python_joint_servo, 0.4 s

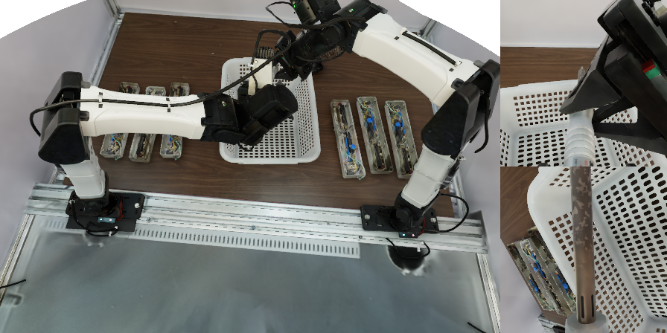R joints 43 108 103 -52 -18 77, 313 -36 209, 18 57 -80, -42 -69 -59, 23. L joints -76 106 85 -19 -57 -42, 250 -25 231, 91 -21 -35, -18 -98 11, 43. Camera -201 4 776, 40 1 -92, 5 -100 1
right.servo_j([0.755, 1.880, 1.796, -0.905, -0.308, 1.347])
right.gripper.move(0.023)
left.servo_j([-1.330, 1.850, 1.486, -0.324, -0.994, -0.725])
left.gripper.move(0.043)

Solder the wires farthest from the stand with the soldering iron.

right.gripper.move(0.000)
left.servo_j([-1.327, 1.849, 1.478, -0.309, -0.991, -0.717])
